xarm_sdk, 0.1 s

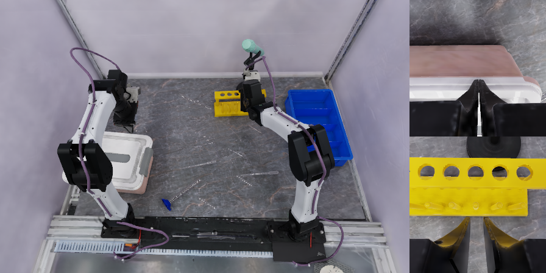R 507 -143 111, 81 5 -58, 7 -100 0, 17. L 337 311 163, 19 -2 -98, -8 -100 0, 0. Camera -154 -13 967, 50 4 -87, 3 -100 -4
right.set_servo_cartesian([507.1, -143.4, 111.3, 179.6, -54.7, 4.1])
right.set_gripper_position(170)
left.set_servo_cartesian([337.4, 311.0, 163.0, 179.9, -10.9, -4.8])
left.set_gripper_position(0)

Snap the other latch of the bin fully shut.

right.set_servo_cartesian([507.2, -143.6, 111.4, 179.6, -54.7, 4.1])
right.set_gripper_position(177)
left.set_servo_cartesian([316.9, 311.6, 152.0, 179.7, -7.9, -4.8])
